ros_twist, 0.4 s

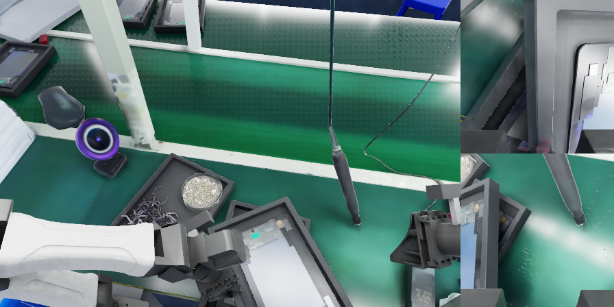R 184 -327 145, 28 57 -77, 44 -79 -42, 20. L 77 -4 73, 21 -31 -93, 49 -78 38, 19. Camera -79 -24 771, 59 11 -80, 18 -98 0

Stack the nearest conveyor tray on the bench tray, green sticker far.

right_twist: {linear: {x: 0.000, y: 0.000, z: 0.000}, angular: {x: 0.00, y: 0.00, z: 0.00}}
right_gripper: {position: 0.020}
left_twist: {linear: {x: 0.008, y: 0.022, z: -0.001}, angular: {x: 0.02, y: 0.01, z: -0.04}}
left_gripper: {position: 0.000}
